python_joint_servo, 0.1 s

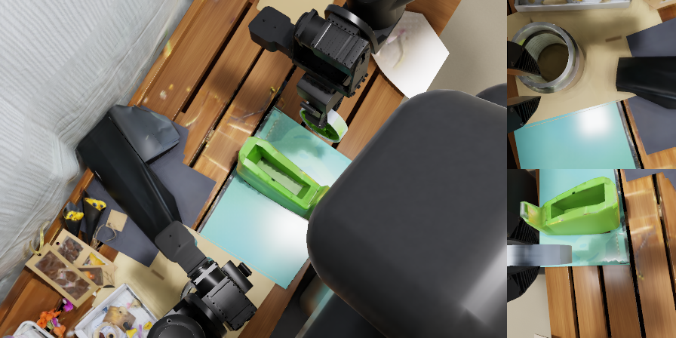R joints -35 -64 69 -124 -143 32 -73, 215 -190 217, -14 7 -99, -1 -100 -7, 20. L joints 10 30 -28 -115 97 66 80, 179 136 110, 4 0 -100, -19 -98 0, 23. Camera 149 90 1193, 10 -14 -99, -80 -60 0
right.servo_j([-0.612, -1.116, 1.200, -2.161, -2.490, 0.555, -1.281])
right.gripper.move(0.020)
left.servo_j([0.173, 0.520, -0.485, -2.007, 1.690, 1.149, 1.395])
left.gripper.move(0.023)

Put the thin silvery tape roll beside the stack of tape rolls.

right.servo_j([-0.622, -1.028, 1.216, -2.134, -2.496, 0.534, -1.328])
right.gripper.move(0.000)
left.servo_j([0.202, 0.574, -0.432, -2.088, 1.812, 1.157, 1.485])
left.gripper.move(0.024)
